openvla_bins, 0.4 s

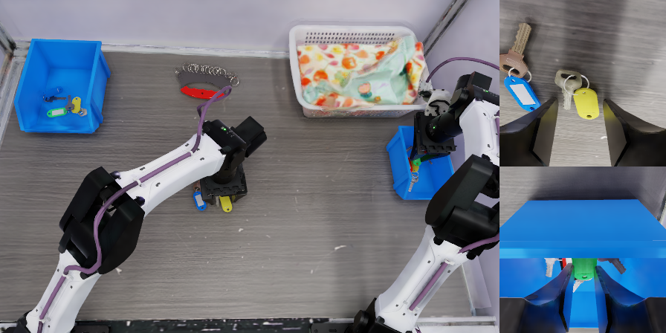R 420 -28 930, -7 20 98, 100 3 7, 21. L -64 72 881, -11 30 95, 98 -12 16, 48. Camera 849, 7 -41 -91

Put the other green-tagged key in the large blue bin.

127 128 128 129 128 128 95 128 128 128 129 128 128 102
